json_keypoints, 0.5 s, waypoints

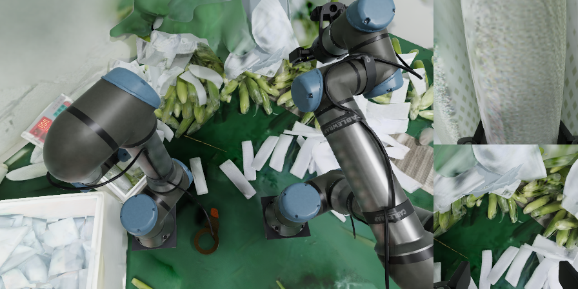R 376 -304 680, 49 1 -87, 2 -100 0, 88. L 330 437 251, 11 11 -99, -71 70 0, 66. Camera -195 13 1270, 46 -2 -89, -7 -100 -1
{"right": {"points": [317.3, -305.5, 784.6, 375.1, -250.5, 680.0, 376.9, -358.0, 679.9]}, "left": {"points": [317.4, 422.8, 370.0, 299.8, 466.6, 251.6, 360.7, 406.5, 251.3]}}

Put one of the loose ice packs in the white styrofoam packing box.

{"right": {"points": [317.3, -305.4, 784.6, 375.1, -250.5, 680.0, 376.9, -358.1, 679.8]}, "left": {"points": [313.7, 417.8, 441.6, 288.7, 464.0, 322.7, 359.8, 393.8, 322.5]}}
